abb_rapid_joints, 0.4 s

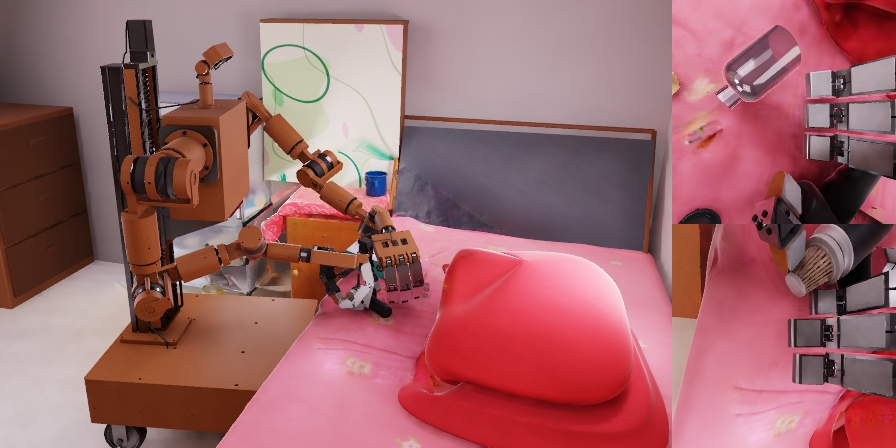R joints 88 -96 -113 -105 -50 29 20, 420 -174 33, -18 -21 -96, -66 75 -4, 18, tips -139 -53 129, -137 -96 123, -91 -103 116, -71 -129 105. L joints -138 -104 -55 20 -116 -49 -62, 528 -90 29, -9 24 -97, 86 -47 -19, 35, tips -131 64 126, -131 103 125, -107 130 125, -83 154 113. Camera 570 -1773 860, -10 93 -34, 99 11 0
T_ROB_R: MoveAbsJ [88.4,-95.6,-113.2,-104.9,-49.9,29.0,20.1], vmax, fine, tool0;
T_ROB_R: g_MoveTo 18.1;
T_ROB_R: Set_thumb [-138.6,-53.3,129.2];
T_ROB_R: Set_index [-136.8,-96.0,123.4];
T_ROB_R: Set_middle [-90.7,-103.1,116.5];
T_ROB_R: Set_ring [-70.8,-129.3,104.8];
T_ROB_L: MoveAbsJ [-137.8,-103.8,-54.9,20.3,-115.9,-49.0,-61.9], vmax, fine, tool0;
T_ROB_L: g_MoveTo 35.4;
T_ROB_L: Set_thumb [-131.0,63.9,125.6];
T_ROB_L: Set_index [-130.6,103.1,125.4];
T_ROB_L: Set_middle [-107.3,130.3,124.7];
T_ROB_L: Set_ring [-82.6,153.8,113.4];

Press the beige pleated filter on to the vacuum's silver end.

T_ROB_R: MoveAbsJ [90.4,-95.0,-114.3,-104.1,-49.1,30.4,21.5], vmax, fine, tool0;
T_ROB_R: g_MoveTo 16.6;
T_ROB_R: Set_thumb [-137.3,-52.8,130.1];
T_ROB_R: Set_index [-136.8,-96.2,123.9];
T_ROB_R: Set_middle [-91.5,-103.8,116.8];
T_ROB_R: Set_ring [-71.5,-130.0,105.0];
T_ROB_L: g_MoveTo 34.9;
T_ROB_L: Set_thumb [-130.6,63.7,125.9];
T_ROB_L: Set_middle [-107.1,130.1,124.7];
T_ROB_L: Set_ring [-82.8,154.1,113.3];
